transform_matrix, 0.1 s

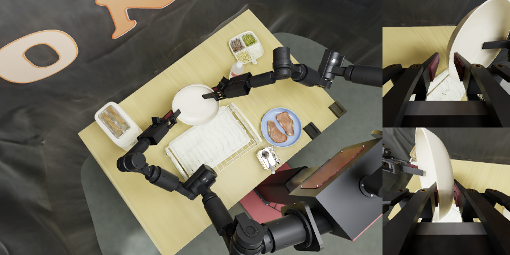R 556 141 281, 47 54 -70, 43 -83 -35, 23. L 588 304 238, 26 -79 -56, -54 -60 59, 33. Camera 270 433 1475, 17 -12 -98, -62 -79 -1
right matrix: 0.770 0.431 0.471 0.556 0.135 -0.831 0.540 0.141 0.624 -0.352 -0.698 0.281; gripper: 0.023
left matrix: 0.800 -0.542 0.258 0.588 -0.151 -0.597 -0.788 0.304 0.581 0.591 -0.560 0.238; gripper: 0.033

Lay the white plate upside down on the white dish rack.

right matrix: 0.772 0.422 0.475 0.556 0.119 -0.831 0.544 0.143 0.624 -0.363 -0.692 0.284; gripper: 0.000
left gripper: 0.035
